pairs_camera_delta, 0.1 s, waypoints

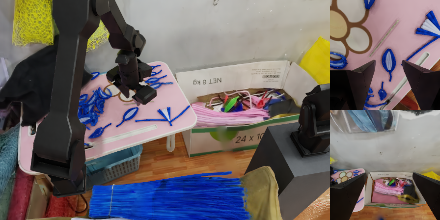R 273 -366 623, -13 -15 98, 98 -15 11, 86. L -112 -37 893, 0 66 76, 74 51 -45, 51. Camera 712, -1 -65 -76

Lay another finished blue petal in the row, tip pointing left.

R: position x=+0 y=+0 z=+0 rotation rx=+0.1 ry=+0.0 rz=+0.0 | L: position x=-9 y=+18 z=-9 rotation rx=-0.2 ry=-1.6 rz=-1.8 grip=+1
